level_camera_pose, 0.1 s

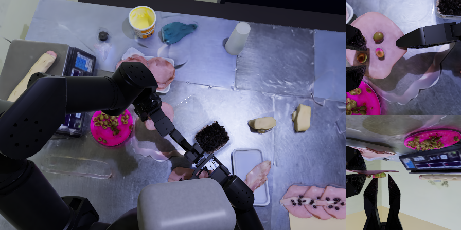R -20 882 207, -70 1 72, 0 -100 0, 4. L -82 866 249, 0 100 0, -83 0 -55, 24. Camera 991, 0 96 28, 100 0 0
R495721302430501572500400500004 L479717312500600500417500445024

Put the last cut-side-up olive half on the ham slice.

R495721302430501572500400500000 L480713312500600500417500445024
